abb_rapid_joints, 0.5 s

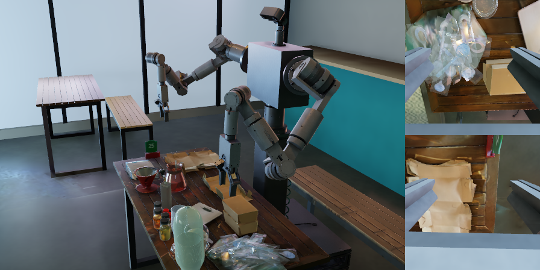R joints 129 -52 -83 -100 52 139 28, 386 -473 252, -3 0 -100, 0 -100 -1, 74. L joints 50 68 -85 -111 -48 138 -50, 403 471 265, 2 -3 -100, 3 -100 3, 74. Camera 941 1675 960, -32 -88 -34, -94 34 0
T_ROB_R: MoveAbsJ [129.2,-52.1,-82.7,-99.6,52.2,139.1,28.3], vmax, fine, tool0;
T_ROB_R: g_MoveTo 74.2;
T_ROB_L: MoveAbsJ [49.6,68.3,-84.5,-110.8,-47.9,137.8,-50.3], vmax, fine, tool0;
T_ROB_L: g_MoveTo 74.2;

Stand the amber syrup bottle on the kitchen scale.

T_ROB_R: MoveAbsJ [120.0,-53.4,-78.8,-111.4,55.2,125.0,28.2], vmax, fine, tool0;
T_ROB_L: MoveAbsJ [45.7,71.5,-75.5,-102.2,-44.6,130.6,-58.2], vmax, fine, tool0;
T_ROB_L: g_MoveTo 67.4;
